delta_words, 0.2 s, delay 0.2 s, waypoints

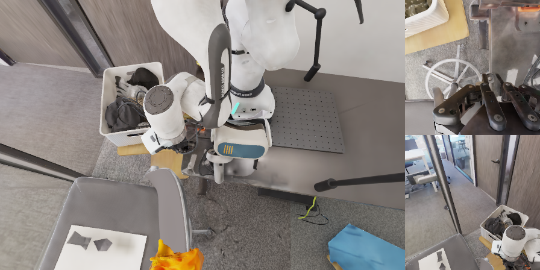R -87 695 236, 2 100 0, 98 -2 -18, 18. Camera 935, 0 92 40, 100 0 0

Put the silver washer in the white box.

R left 40 up 20 away 60 tipaway 2 cw 10 close 17
